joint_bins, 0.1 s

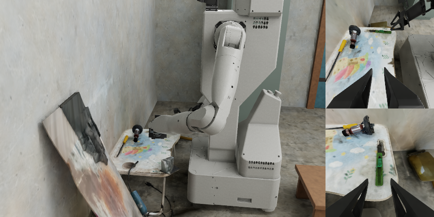R joints 28 -43 34 106 -44 0 -38, 313 -240 51, 77 -4 -64, -5 -100 0, 53. L joints 11 49 -55 -100 15 7 36, 374 65 126, 7 -79 -61, -100 -9 0, 29. Camera 94 1791 935, 14 -93 -34, -99 -15 0

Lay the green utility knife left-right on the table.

128 128 128 128 128 128 128 154 128 128 128 128 128 128 128 85
